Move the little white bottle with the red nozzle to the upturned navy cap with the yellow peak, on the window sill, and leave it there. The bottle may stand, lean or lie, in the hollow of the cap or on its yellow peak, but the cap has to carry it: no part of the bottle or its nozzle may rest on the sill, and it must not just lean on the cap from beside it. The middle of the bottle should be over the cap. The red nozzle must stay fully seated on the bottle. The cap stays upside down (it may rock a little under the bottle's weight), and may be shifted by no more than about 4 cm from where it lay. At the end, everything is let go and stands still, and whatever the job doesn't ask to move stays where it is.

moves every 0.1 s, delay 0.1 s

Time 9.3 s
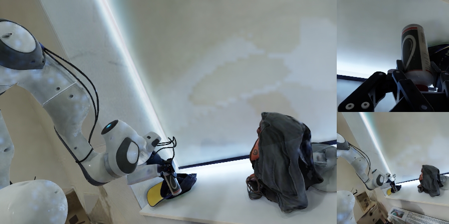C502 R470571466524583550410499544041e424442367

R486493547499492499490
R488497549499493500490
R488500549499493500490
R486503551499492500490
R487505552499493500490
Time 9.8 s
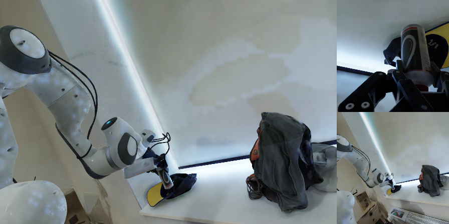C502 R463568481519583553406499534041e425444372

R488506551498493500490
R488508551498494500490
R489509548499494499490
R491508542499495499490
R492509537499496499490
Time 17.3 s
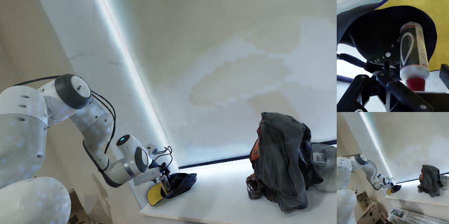C502 R453587517513583554403500524074e426465401

R493454464
R492455463
R493463467
R493470471
R495480478
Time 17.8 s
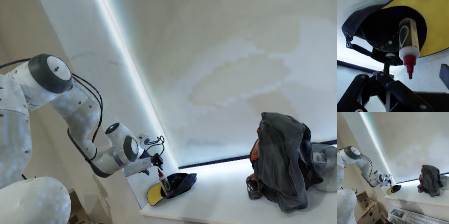C502 R451571508513583554403500524074e424453388

R496487484
R497493491
R498498495
R499500498
hold
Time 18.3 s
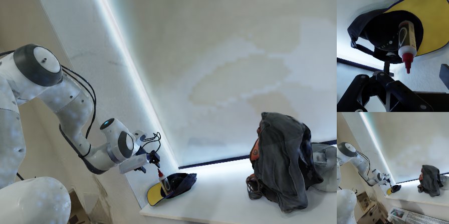C502 R450567503513583554403500524074e422449382

hold
hold
hold
hold
hold
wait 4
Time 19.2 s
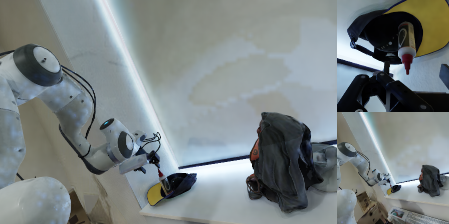C502 R449567503513583553403500524074e422449382

hold
hold
hold
hold
hold
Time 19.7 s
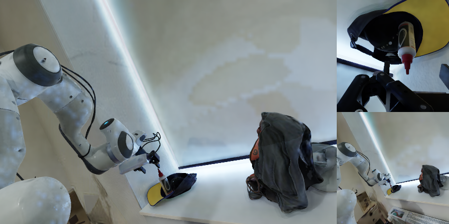C502 R449567503513583553403500523074e422449382

done
